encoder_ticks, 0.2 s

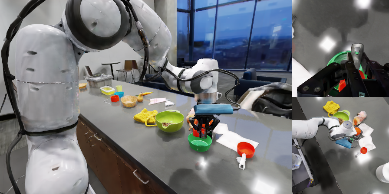R joints -8 10 -5 -120 -2 128 -50, 546 -126 119, -5 -3 -100, -62 78 0, 20. Camera -22 -364 526, 64 69 -33, 72 -70 -7
1962,2161,1994,679,2029,3505,1479,20

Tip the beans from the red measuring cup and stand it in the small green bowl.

1961,2209,1994,671,2031,3567,1480,0
